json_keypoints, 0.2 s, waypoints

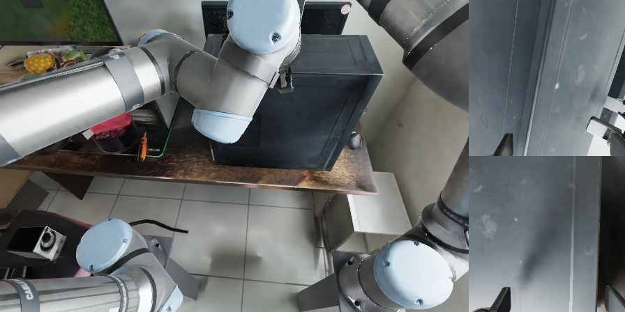R 502 -63 410, -31 10 -95, 95 3 -31, 88. L 389 -53 433, 75 -18 -64, 66 19 72, 88. Camera -111 -1 748, 57 9 -82, 10 -99 -4
{"right": {"points": [539.2, -74.6, 523.6, 451.2, -64.3, 426.4, 553.6, -60.9, 393.6]}, "left": {"points": [299.0, -32.1, 509.3, 424.4, -43.0, 471.5, 353.0, -63.7, 393.7]}}

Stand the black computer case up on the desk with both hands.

{"right": {"points": [538.8, -74.7, 522.8, 451.1, -64.3, 425.4, 553.6, -61.0, 392.9]}, "left": {"points": [299.3, -32.4, 503.7, 424.6, -43.2, 465.3, 352.9, -63.6, 387.7]}}
